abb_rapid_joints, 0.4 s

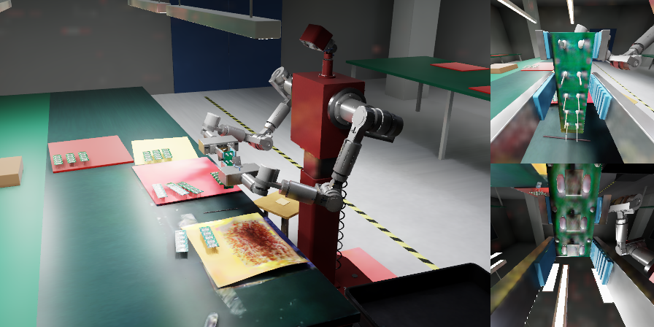R joints 136 -102 85 66 81 -81 -66, 409 -2 255, -1 100 1, -100 -1 0, 41. L joints -107 -94 107 -91 -83 71 70, 409 10 217, 3 -100 -2, -100 -3 0, 40. Camera 952 1678 860, -32 -88 -34, -94 34 0
T_ROB_R: MoveAbsJ [136.1,-102.3,85.5,66.5,80.7,-81.2,-66.4], vmax, fine, tool0;
T_ROB_R: g_MoveTo 40.6;
T_ROB_L: MoveAbsJ [-107.3,-93.9,107.4,-90.9,-83.5,71.4,69.9], vmax, fine, tool0;
T_ROB_L: g_MoveTo 40.4;

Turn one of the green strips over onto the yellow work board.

T_ROB_R: MoveAbsJ [136.0,-102.3,85.3,66.4,80.6,-81.4,-66.2], vmax, fine, tool0;
T_ROB_R: g_MoveTo 33.5;
T_ROB_L: MoveAbsJ [-107.3,-94.0,107.4,-90.9,-83.4,71.4,69.8], vmax, fine, tool0;
T_ROB_L: g_MoveTo 29.4;
